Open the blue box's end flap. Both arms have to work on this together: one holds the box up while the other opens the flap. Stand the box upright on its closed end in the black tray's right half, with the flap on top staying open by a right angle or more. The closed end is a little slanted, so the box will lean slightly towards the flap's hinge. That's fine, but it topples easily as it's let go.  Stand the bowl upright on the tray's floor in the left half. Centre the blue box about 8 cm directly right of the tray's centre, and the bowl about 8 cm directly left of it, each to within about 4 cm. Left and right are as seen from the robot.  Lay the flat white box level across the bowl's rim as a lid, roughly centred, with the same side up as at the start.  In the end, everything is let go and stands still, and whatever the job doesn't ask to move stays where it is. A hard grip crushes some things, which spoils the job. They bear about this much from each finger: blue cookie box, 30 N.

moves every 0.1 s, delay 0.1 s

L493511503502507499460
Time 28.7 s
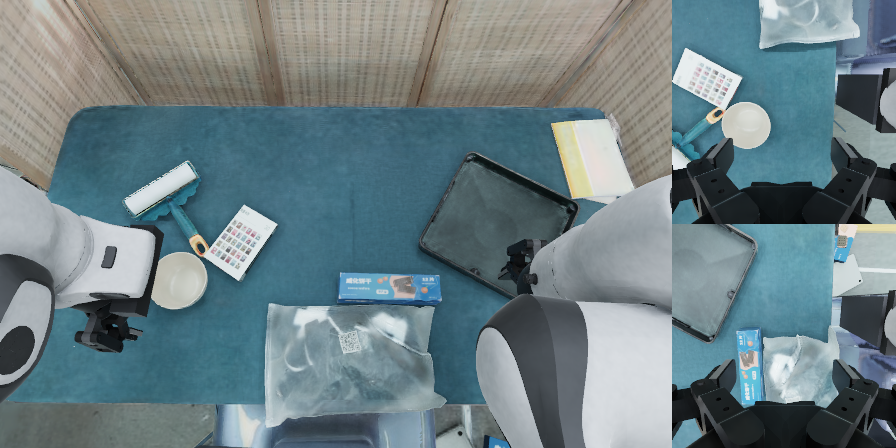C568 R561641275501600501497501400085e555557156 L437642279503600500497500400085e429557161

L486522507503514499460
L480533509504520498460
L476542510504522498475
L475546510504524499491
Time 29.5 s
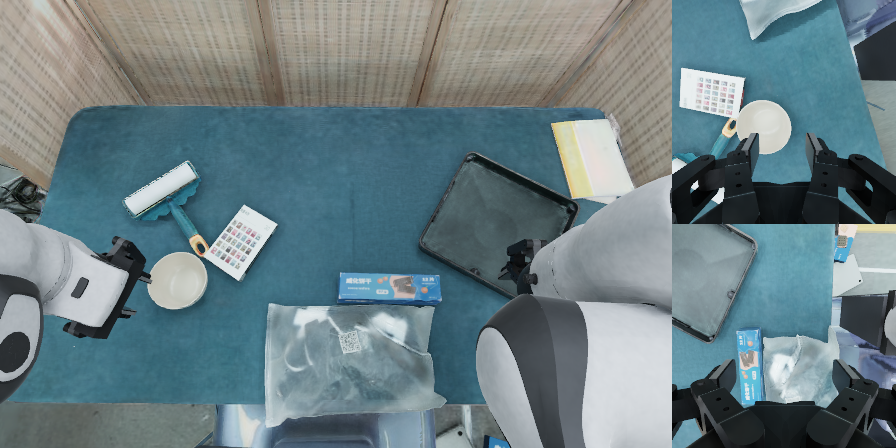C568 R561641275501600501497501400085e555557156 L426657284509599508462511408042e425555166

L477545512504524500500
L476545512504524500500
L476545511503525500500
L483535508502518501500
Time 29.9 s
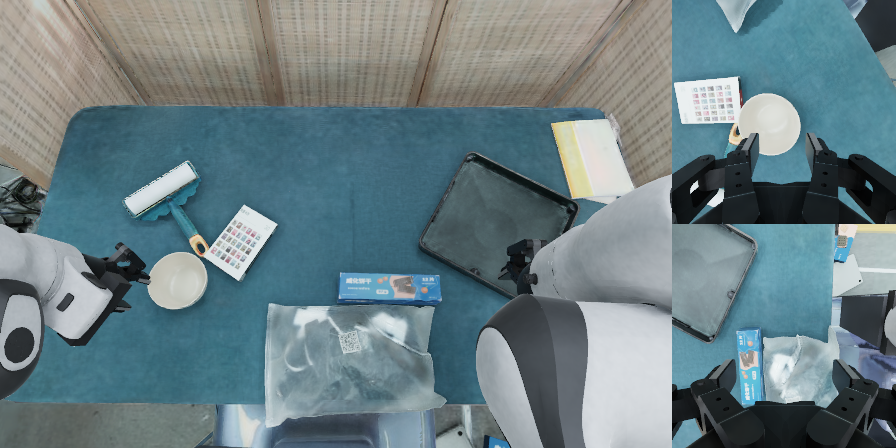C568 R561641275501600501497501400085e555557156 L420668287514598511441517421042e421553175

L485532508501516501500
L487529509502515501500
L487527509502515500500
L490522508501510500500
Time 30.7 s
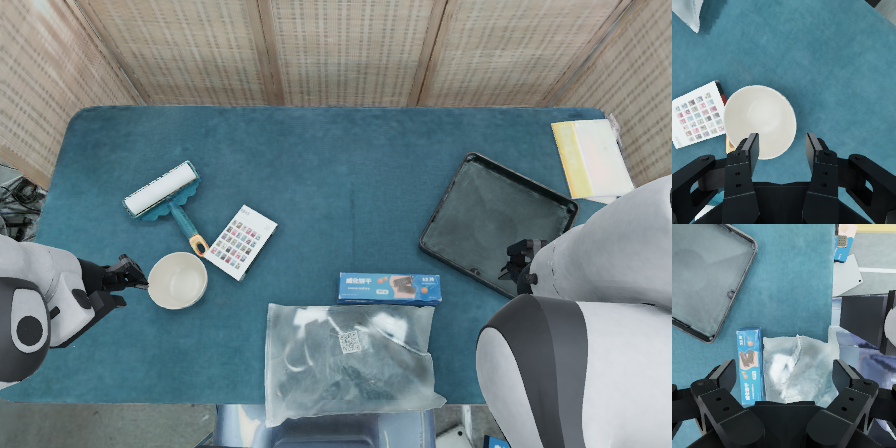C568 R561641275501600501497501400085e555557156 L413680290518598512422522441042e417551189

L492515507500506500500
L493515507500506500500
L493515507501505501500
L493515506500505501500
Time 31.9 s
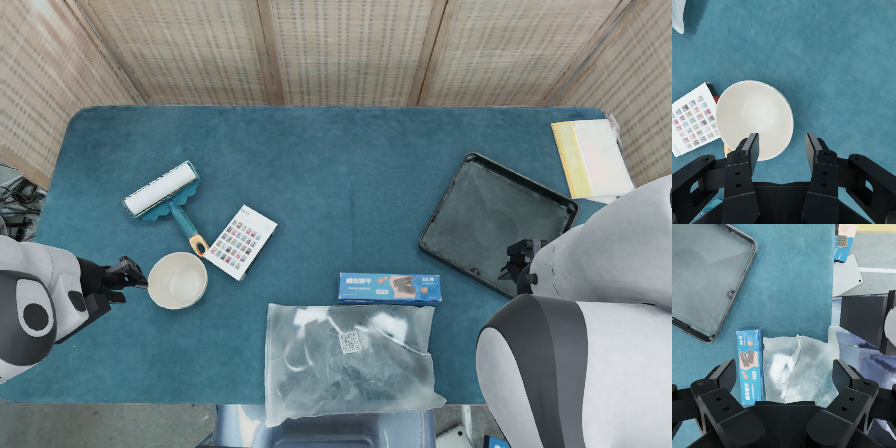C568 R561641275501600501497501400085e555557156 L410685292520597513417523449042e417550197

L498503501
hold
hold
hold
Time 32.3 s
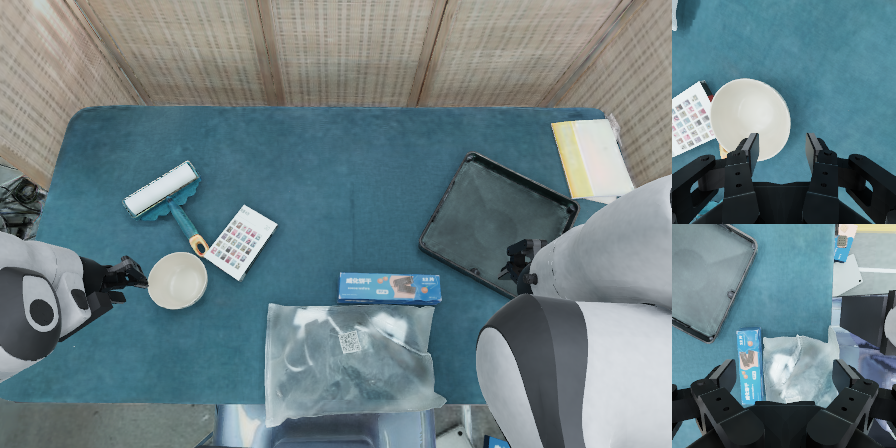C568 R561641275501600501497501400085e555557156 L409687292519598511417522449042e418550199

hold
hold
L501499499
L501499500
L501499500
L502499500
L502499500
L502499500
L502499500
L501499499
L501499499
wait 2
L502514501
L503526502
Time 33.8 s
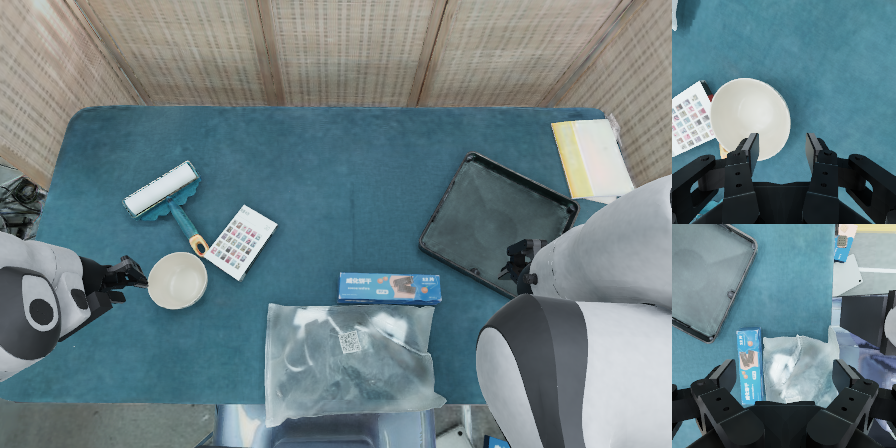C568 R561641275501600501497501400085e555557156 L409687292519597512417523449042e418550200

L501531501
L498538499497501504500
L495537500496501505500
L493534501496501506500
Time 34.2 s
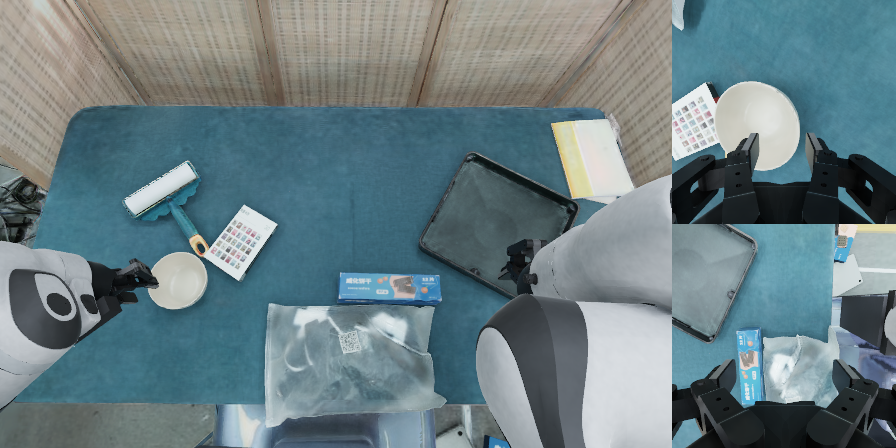C568 R561641275501600501497501400085e555557156 L413693293524596515419528449042e420550207

L491528504496501506500
L491524505497501506500
L492520506497501505500
L495518505497501504500
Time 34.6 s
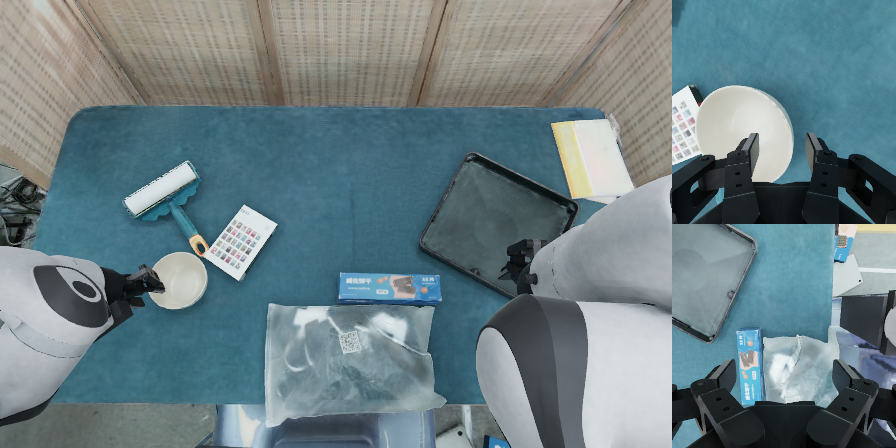C568 R561641275501600501497501400085e555557156 L412699293522597514418526448042e427551217

L497517505497501503500
L498516504497502503500
L498517504497502502500
L498515503497501502500
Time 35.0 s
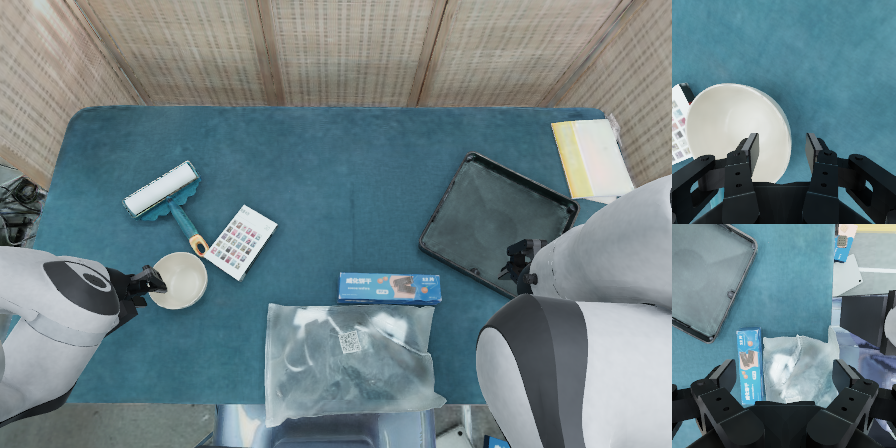C568 R561641275501600501497501400085e555557156 L412702293521597514418525449042e431553222

L497513503497501502500e508507519
L497510502497501502500e505506515
L496508502
L495506502
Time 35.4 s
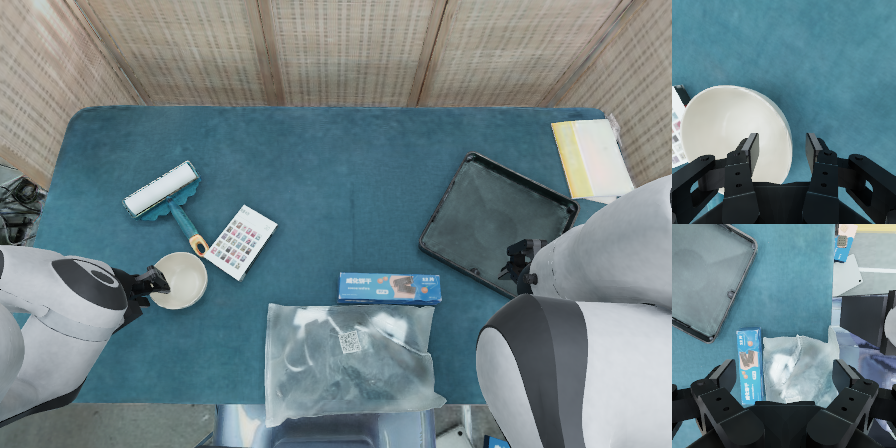C568 R561641275501600501497501400085e555557156 L413704294520597513418524449042e433554225

L496506502
L497506502
L497506501
L498504500
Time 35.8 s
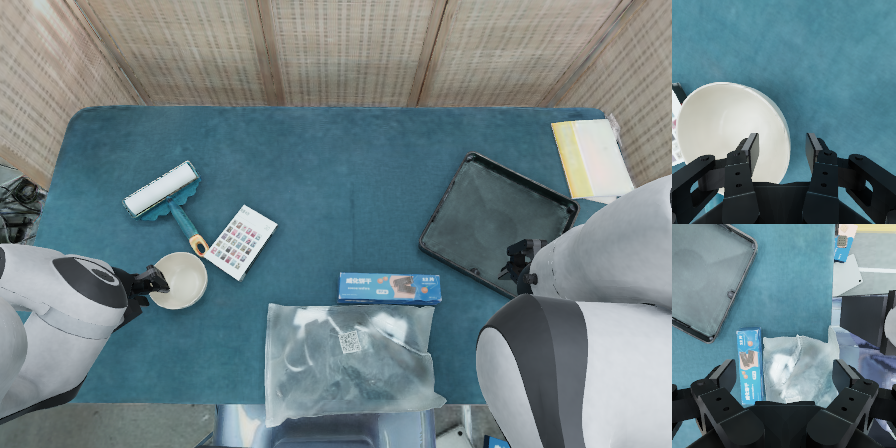C568 R561641275501600501497501400085e555557156 L412705294519597513417523449042e433554226

L499502500
hold
L501498500
L501498500
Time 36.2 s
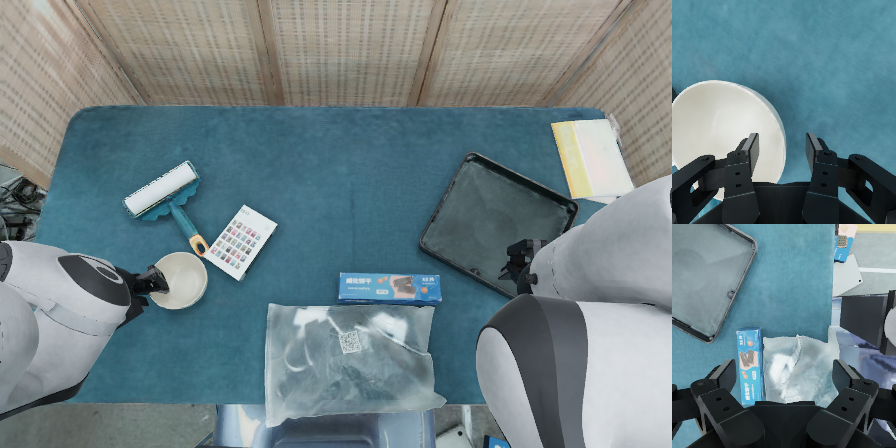C568 R561641275501600501497501400085e555557156 L411706294518598511417521449042e434555228

L501498500
L502498499
L502498499
L502498499
L502498499
L502498499
L502498500
L502498500
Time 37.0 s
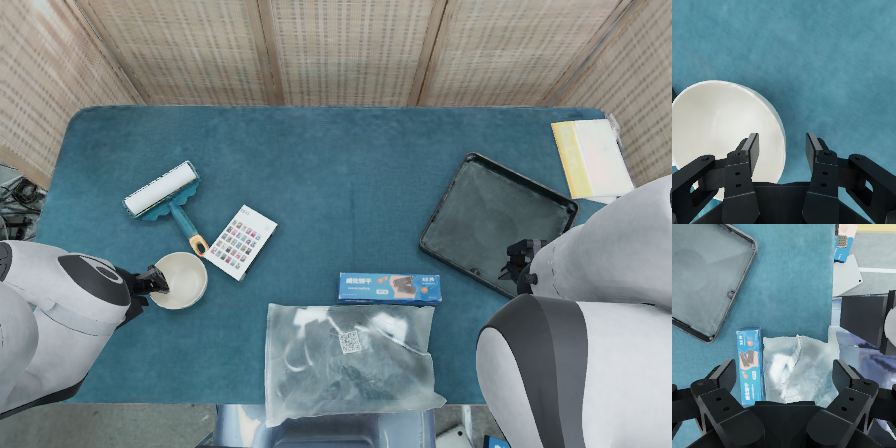C568 R561641275501600501497501400085e555557156 L411707294518598511416521449042e434555228

L501498500
L501497500
L501497500
L501497500
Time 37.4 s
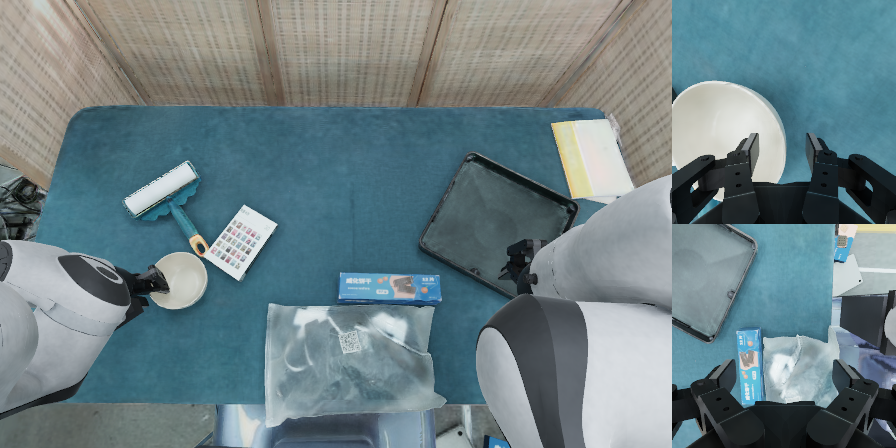C568 R561641275501600501497501400085e555557156 L411707294518598511417521449042e434555228

L501498500
L501498500
hold
hold
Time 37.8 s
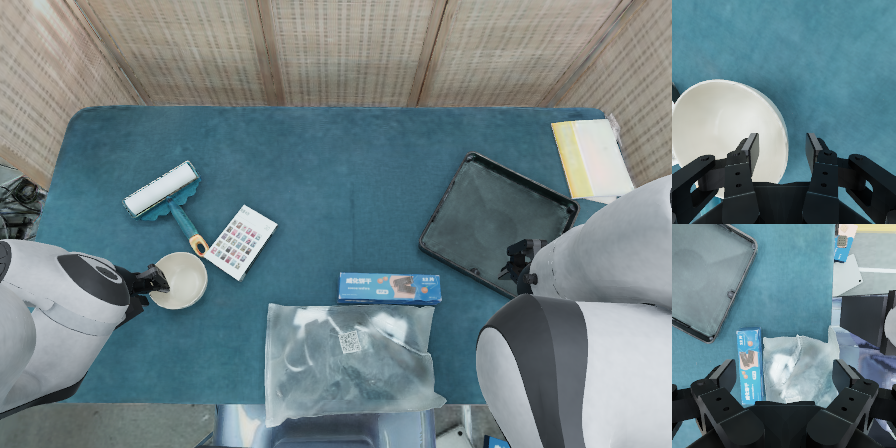C568 R561641275501600501497501400085e555557156 L412706295518598511417522449042e434555228

hold
L500501498
L500501498
L500501498500500500460
L500501498500500500460
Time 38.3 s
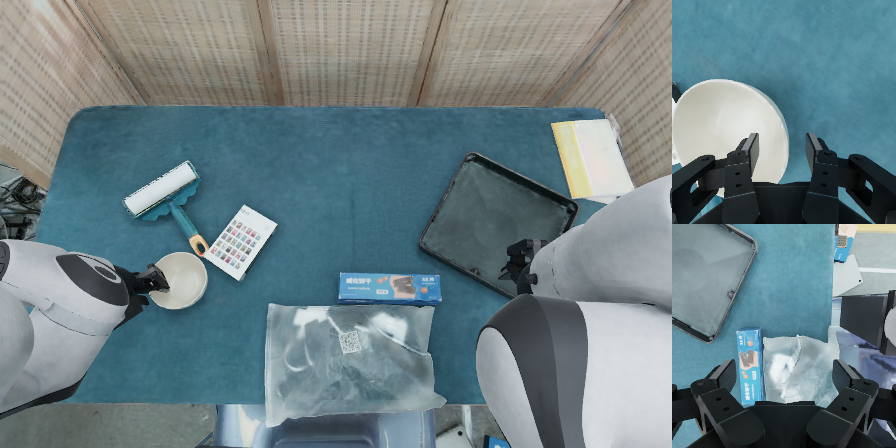C568 R561641275501600501497501400085e555557156 L412706294519598511417522449041e434555228

L500500499500500500460
L500500500501500500475
L500500500501500500491
L500499501501500500495
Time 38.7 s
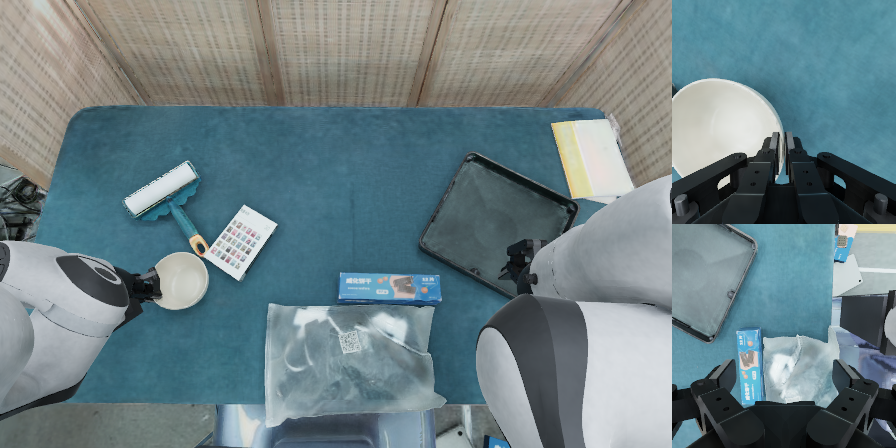C568 R561641275501600501497501400085e555557156 L412706294519598511417522449005e434555227

L500499501501500500495
L500499502501500500495
hold
hold
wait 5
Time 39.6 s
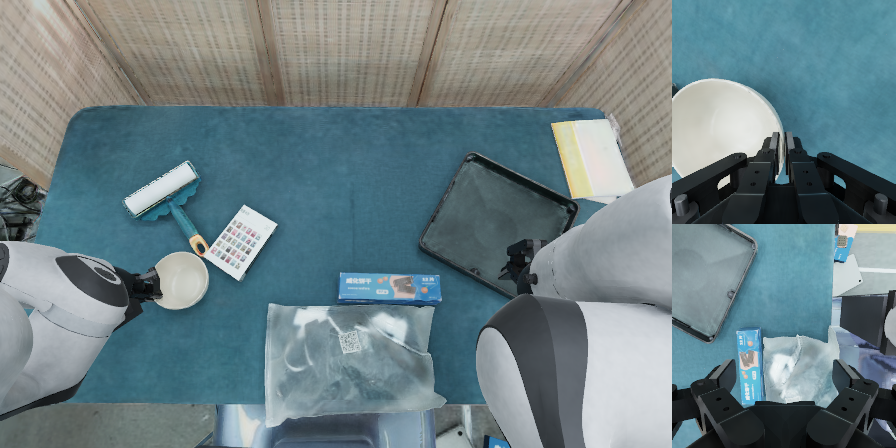C568 R561641275501600501497501400085e555557156 L412706294519597512417522449005e434554227

hold
L504480501
L509460502
L523451505
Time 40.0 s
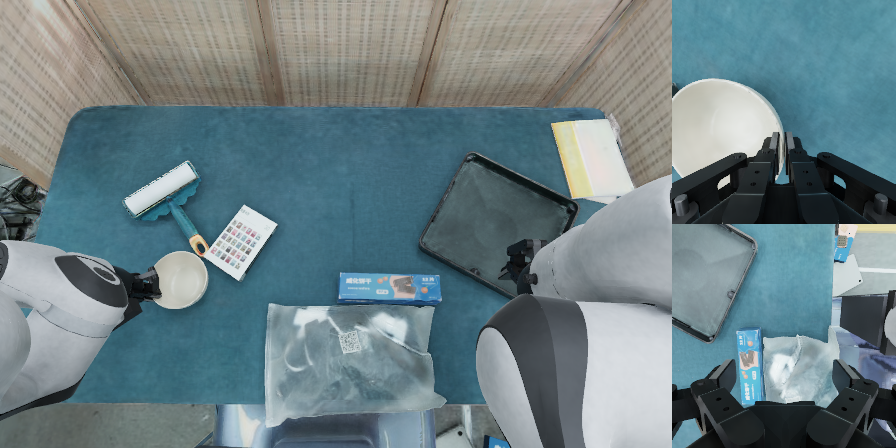C568 R561641275501600501497501400085e555557156 L411704294518598511416521449005e432554225

L538448506502499498495e460486430
L551459506502500496495
L554474503500501497495
L546488500
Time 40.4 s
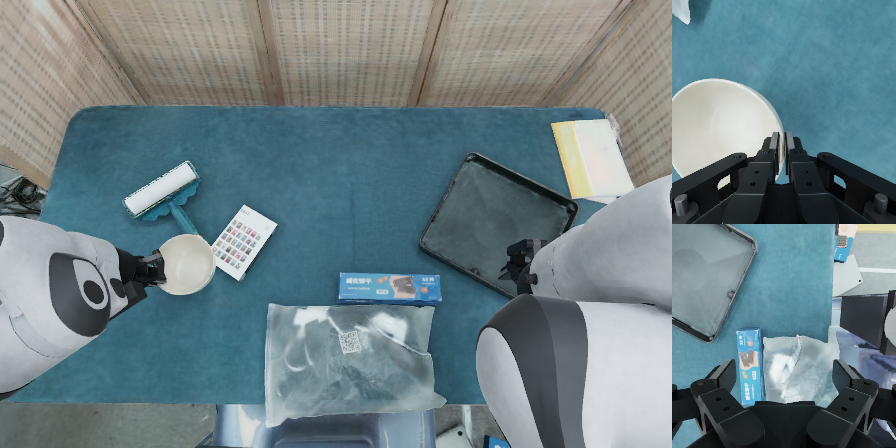C568 R561641275501600501497501400085e555557156 L421690299519597514416524451005e424550210

L543499501496501501495
L543504503496501502495
L545505505496501502495
L547506508496500503495
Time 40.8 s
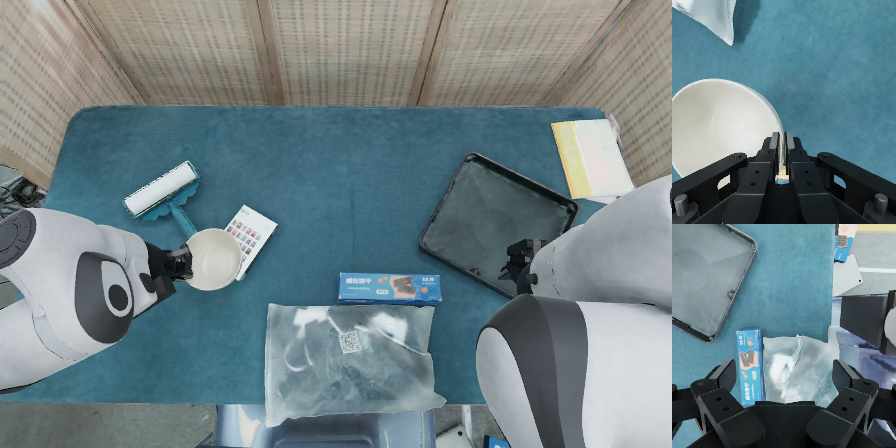C568 R561641275501600501497501400085e555557156 L434687300522597514416526453005e424550206

L548506512497499503495
L548507515497499503495
L547510516497499503495
L546513517497499504495
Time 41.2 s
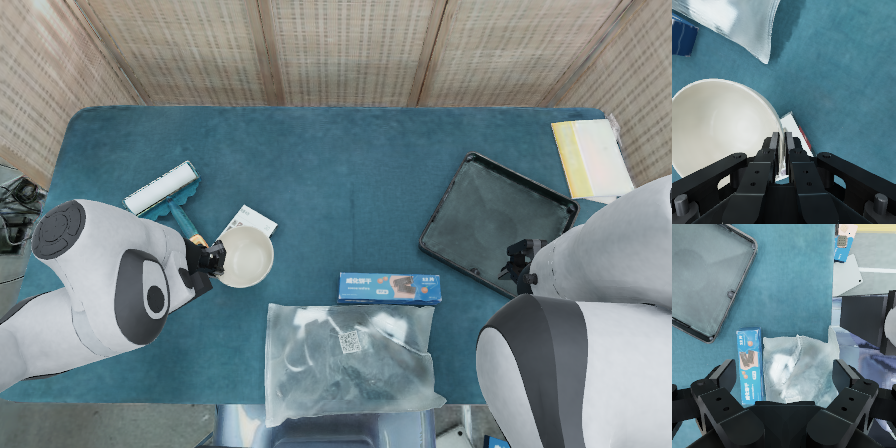C568 R561641275501600501497501400085e555557156 L449685301523596513415527455005e426550208

L546515518497498505495
L547516518497498505495
L548516519497498505495
L548516519497499504495
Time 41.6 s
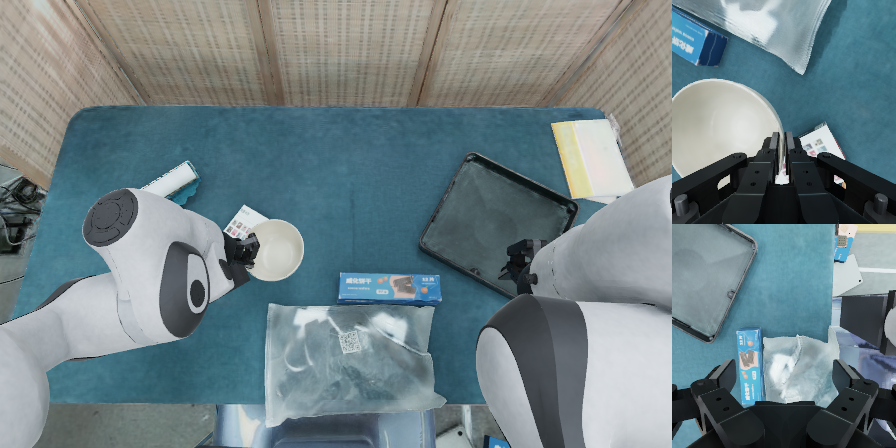C568 R561641275501600501497501400085e555557156 L463685305524596513414527457005e432550211

L548516519497499504495
L549516518497499504495
L550517518497498504495
L551517517497498504495
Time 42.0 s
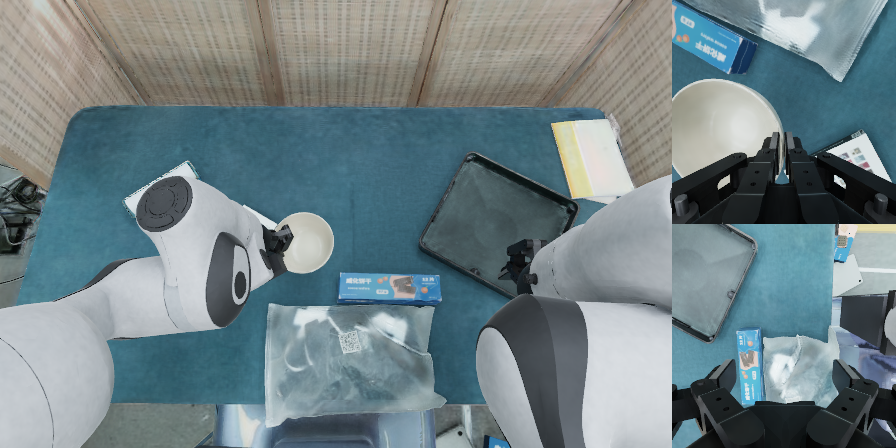C568 R561641275501600501497501400085e555557156 L477684309523596513413527458005e439551216

L552517517496499504495
L552518516496499504495
L552518516496499503495
L552518515496499503495
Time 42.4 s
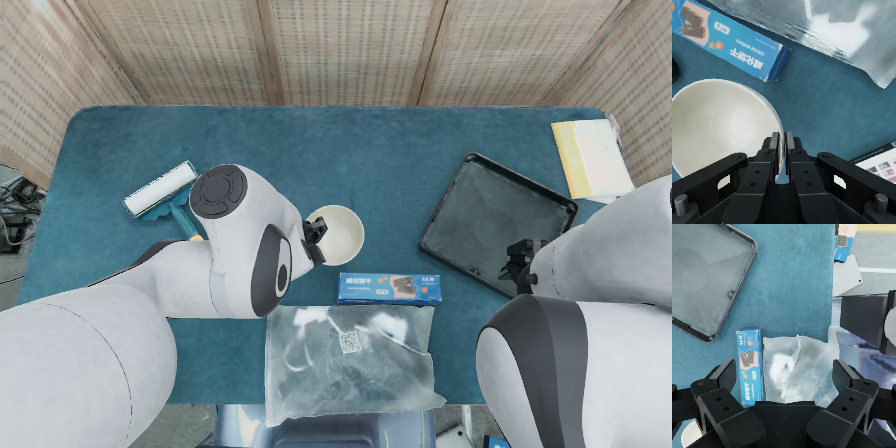C568 R561641275501600501497501400085e555557156 L491684312523596513412526460005e446553220

L553518515496499503495
L553518514496499503495
L554519514496499503495
L554519514496499504495
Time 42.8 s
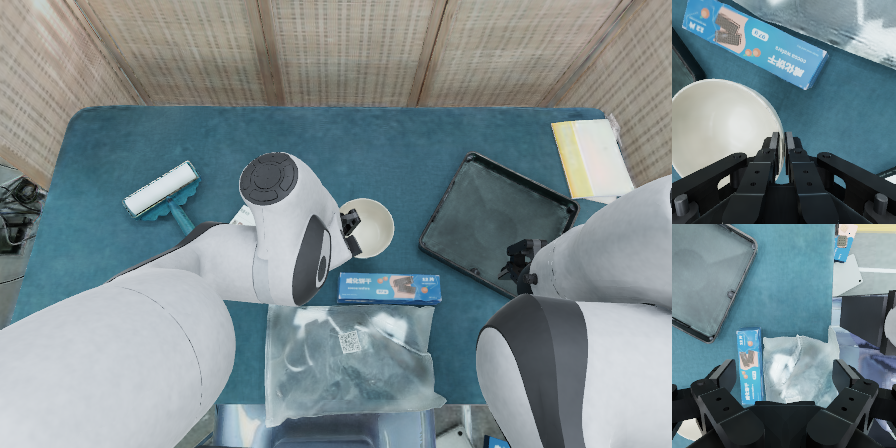C568 R561641275501600501497501400085e555557156 L505684316524596513412527461005e453556223

L554520514496499504495
L554520514496499504495e535525525
L553521514496499504495e534526525
L552521515497500505495
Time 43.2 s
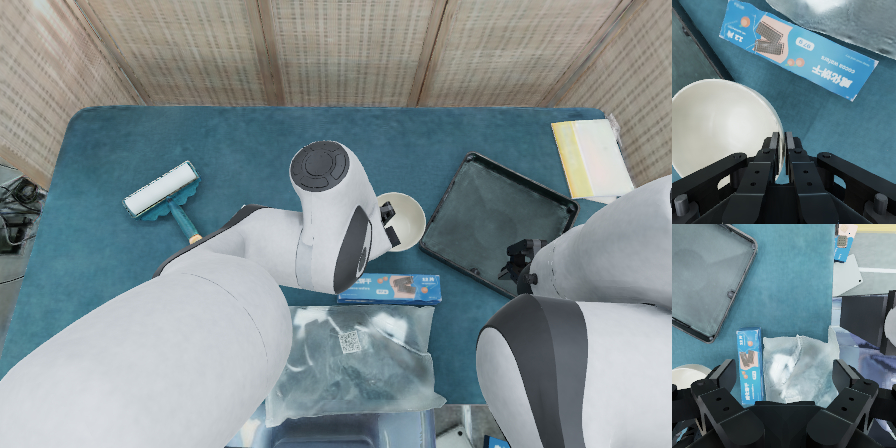C568 R561641275501600501497501400085e555557156 L521683319525596512412527462005e460560227

L549521516497500505495
L548521517497500506495
L549521516497500506495
L550522515498500506495
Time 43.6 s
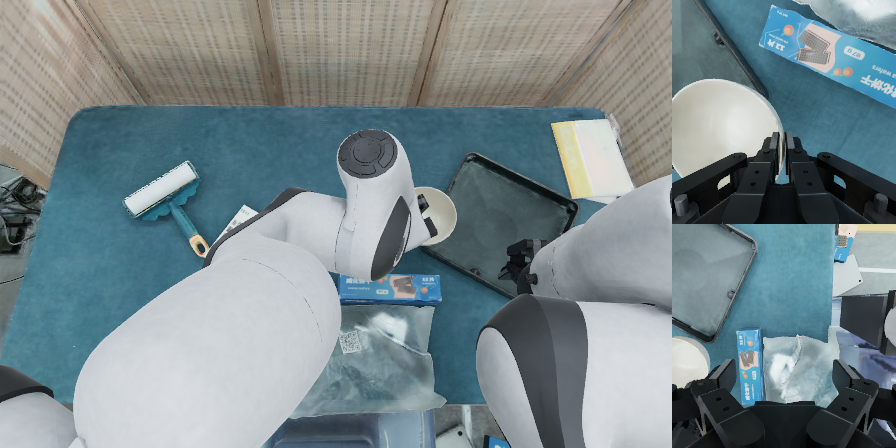C568 R561641275501600501497501400085e555557156 L535683323526596510411528463005e466564231

L551522515498500506495
L551526514498500506495
L551530514498500507495
L542531513499500507495
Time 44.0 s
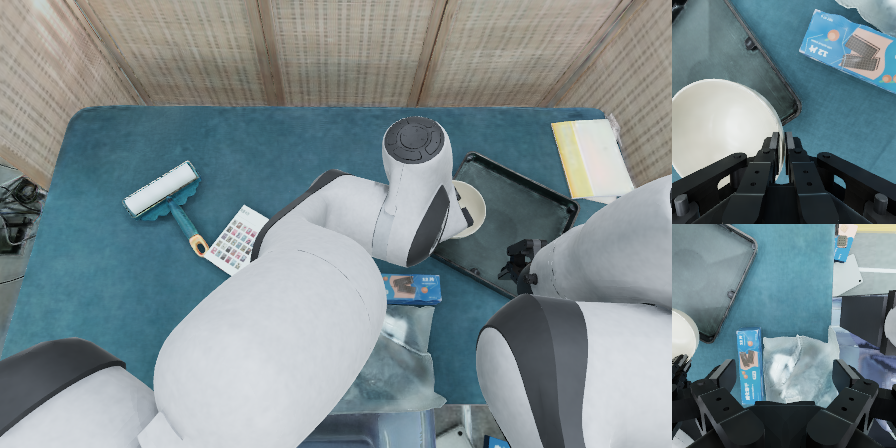C568 R561641275501600501497501400085e555557156 L549683326526596509411528464005e473570234

L538539512499500507495
L534544510499500507495
L525542508498499506495
L518544506499499506495
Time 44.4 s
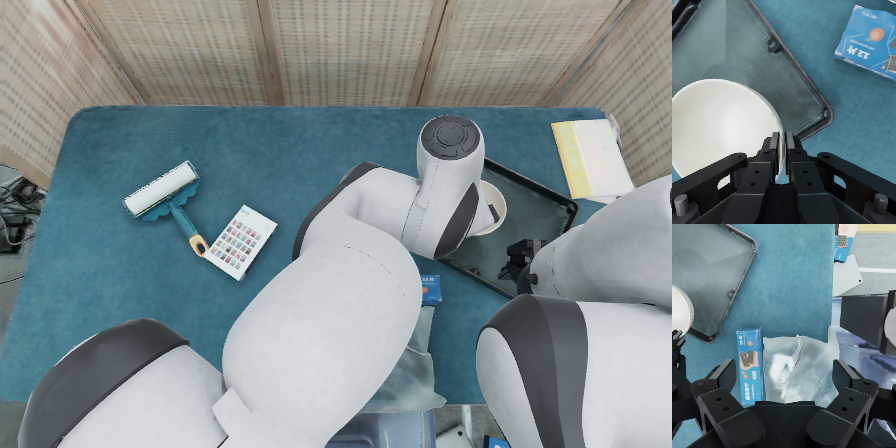C568 R561641275501600501497501400085e555557156 L560687329526596509410528466005e479578238

L513543504499498506495
L509541502499498506495
L508538501499498505495
L507536501499498505495
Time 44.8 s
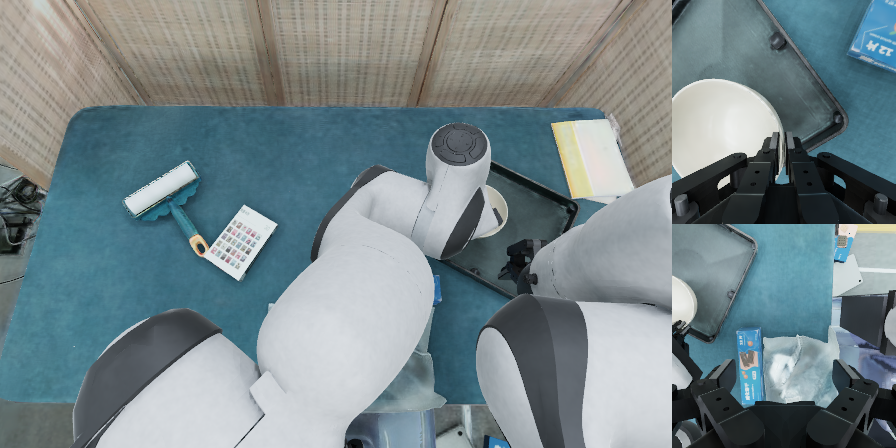C568 R561641275501600501497501400085e555557156 L563694330525597509410526466005e483584240

L507534500499498504495
L506532500499498504495
L506532500500498504495
L505532501500498504495
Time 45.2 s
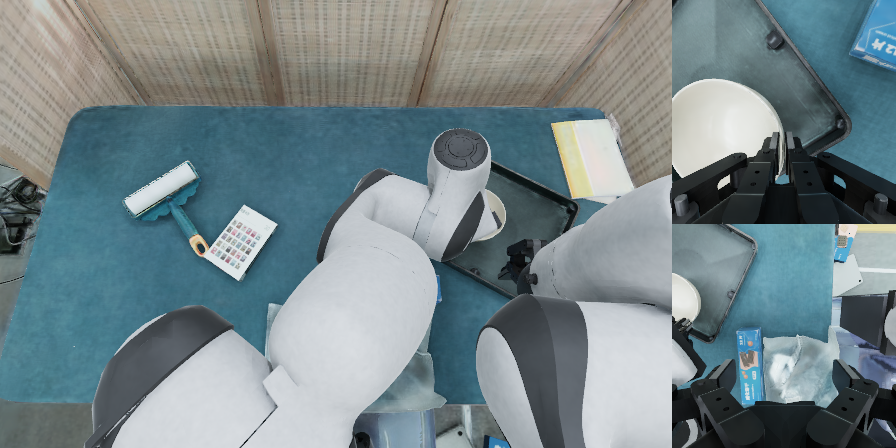C568 R561641275501600501497501400085e555557156 L564698330524597508409525466005e484586241

L505531501500498503495e506521511
L505528501500498503495e506519511
L504526501500498503495
L503523501500498504495
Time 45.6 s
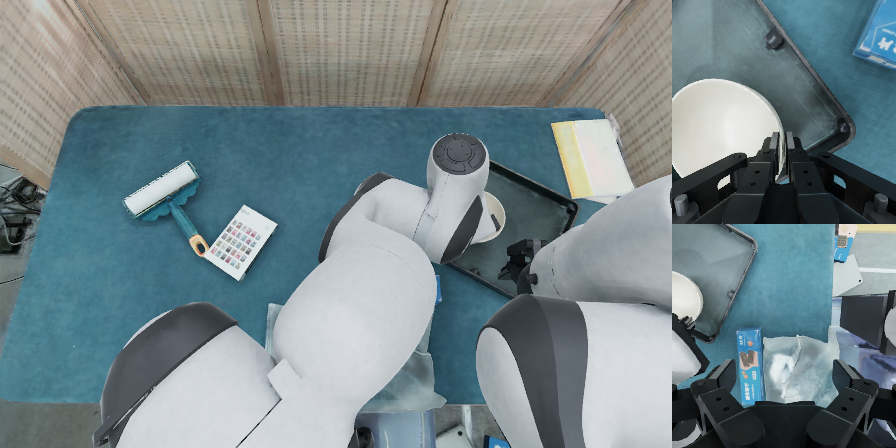C568 R561641275501600501497501400085e555557156 L564700330524597508410526466005e485587242

L503522501500498504495
L503522500500498504495
L503523500500498505495
L502521500500498504495
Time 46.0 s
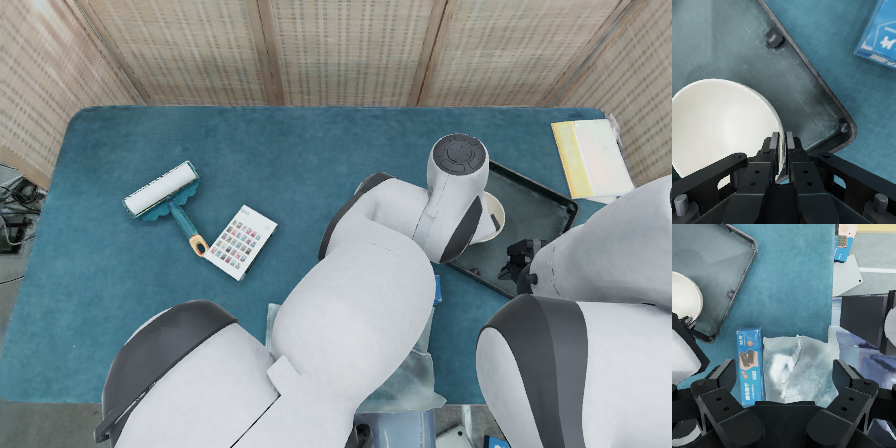C568 R561641275501600501497501400085e555557156 L564701330524597508409525466005e485588243

L502516501500498503495
L501509502
L500501502
L500500500
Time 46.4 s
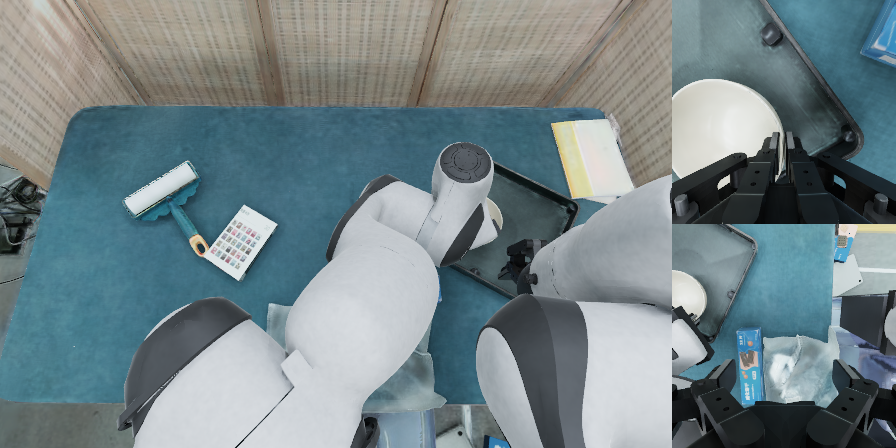C568 R561641275501600501497501400085e555557156 L565706330521597509409523464005e486591244

L500500500
hold
hold
L498500498
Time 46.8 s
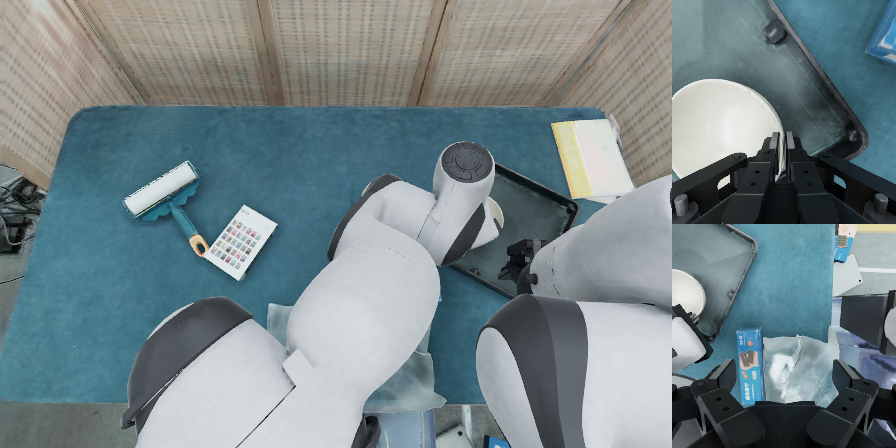C568 R561641275501600501497501400085e555557156 L566706331521597509410523464005e486592244

L497500498
L497500498
R500500500500500500460 L497498497500501500517
R500500500500500500460 L496495497500501500517
R500500500500500500460 L494487497499500500517
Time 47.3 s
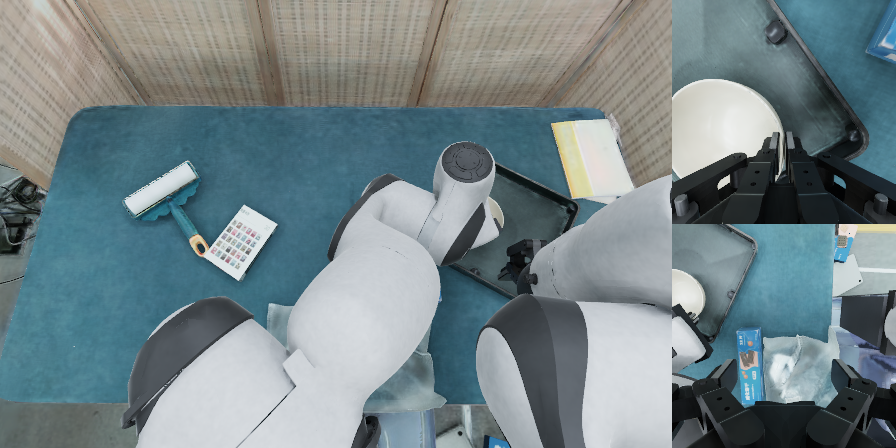C568 R561641275501600501497501400075e555557156 L566706331521597509410523464011e486592244

R500500500500500500460 L491479496499500500505
R500500500500500500460 L481470496
R500500500500500500460 L470462495498498500500
R500500500500500500473 L456463493496496501500
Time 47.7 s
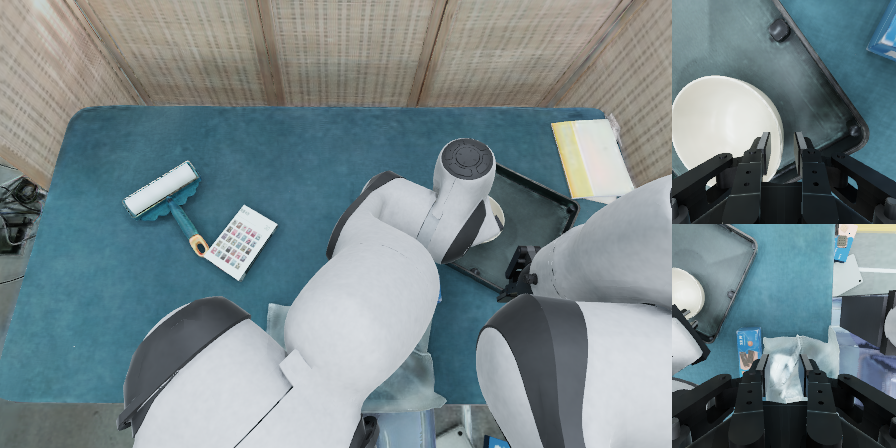C568 R561641275501600501497501400019e555557156 L566703332522597510410524464022e485590244

R500500500500500500488 L446466490494495501500
L449472488494496500500
L447478487494496500500
L447483486494496499500
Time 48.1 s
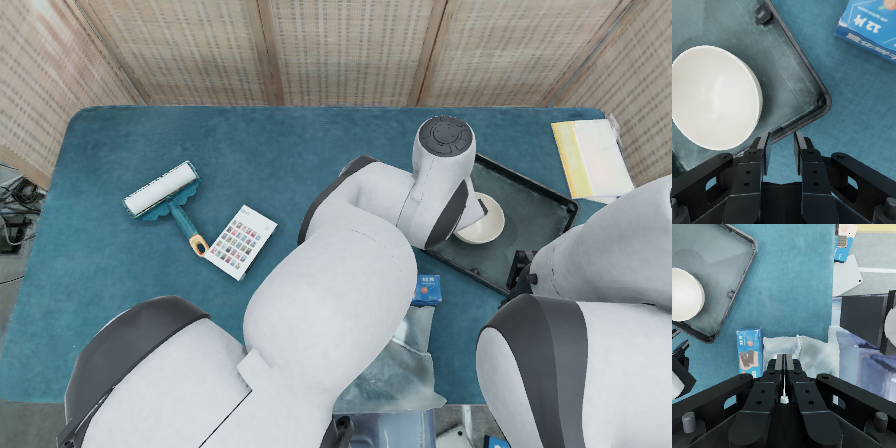C568 R561641275501600501497501400001e555557156 L554695335520598508412522458022e480583243

L445485485493495499500
L458488485494497498500
L458487485494497497500
L457487485494497497500
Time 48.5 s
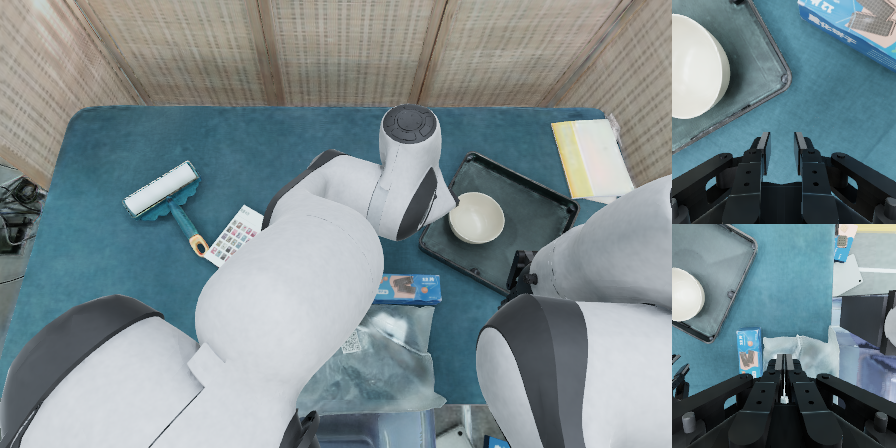C568 R561641275501600501497501400001e555557156 L541693335518598506415519451022e474578243

L452488485493496496500
L462488485494498496500
L460489485494497495500
L459490485494496495500
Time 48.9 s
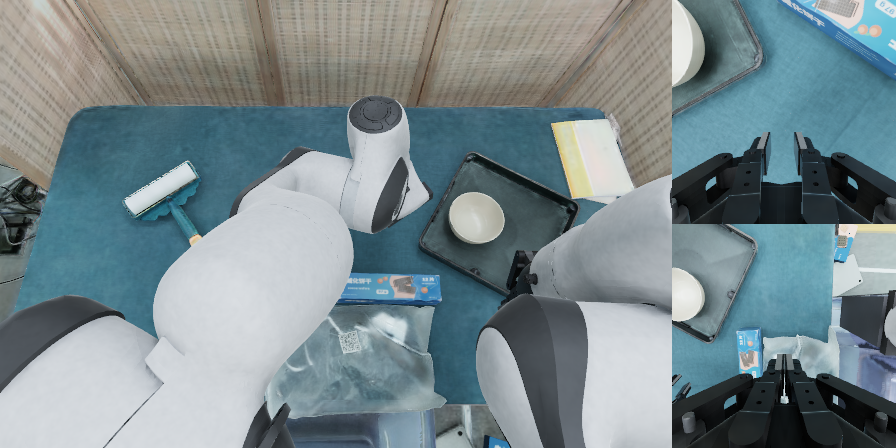C568 R561641275501600501497501400001e555557156 L529693336518598503417517446022e470574243

L454491485493496495500
L464491485494497495500
L463490485494497495500
L461490485494496495500
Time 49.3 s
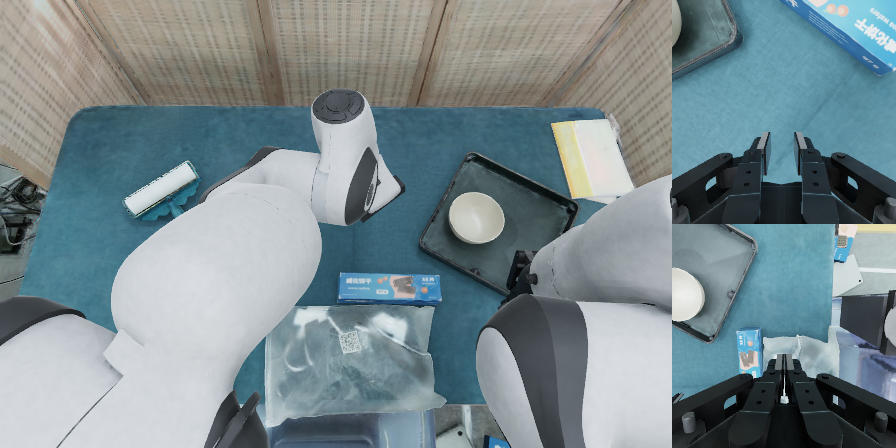C568 R561641275501600501497501400001e555557156 L517693337518598500421514441022e465572243

L456491485494496495500
L466491485495497494500e477484493
R489507505500502501499 L465491485495497494500e476484493
R478514511501504503499 L464491485494496494500
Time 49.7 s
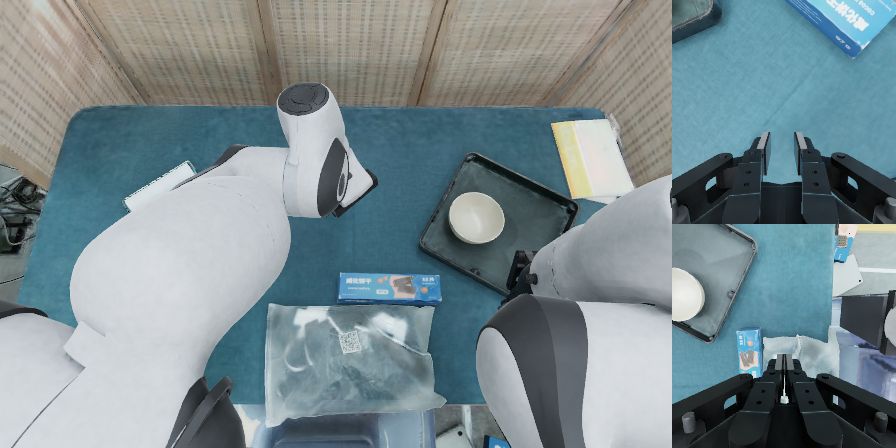C568 R561641275501600501497501400001e555557156 L505693338517598498424512436022e461570244

R467521516501506504499 L459492485494496494500
R471520513500506504499 L470491485495497494500
R469523514499506504499 L469491485495497494500
R467525515500507505499 L467491485495496493500
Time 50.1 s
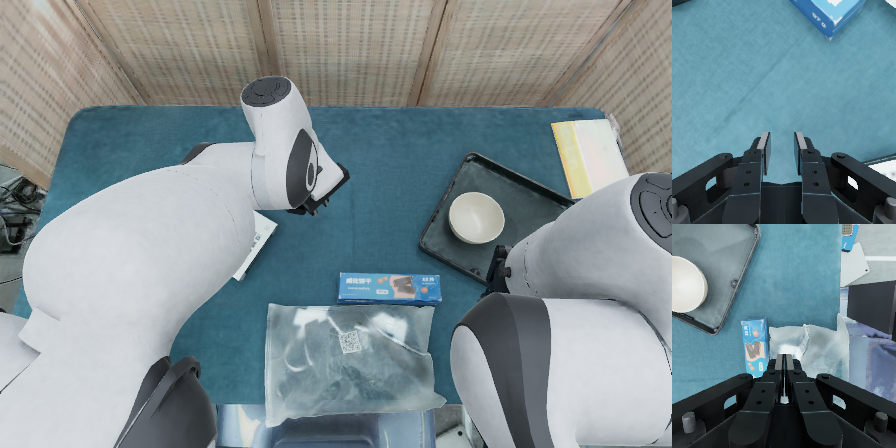C568 R554645278499600503493503400001e555556159 L493694338518598494428509431022e457569245

R463527518500508506499 L461492486495495493500
R471522513500506504499 L470492486496497493500
R470522513499507504499 L468491486496497493500
R467523515500507505499 L468491487496496493500
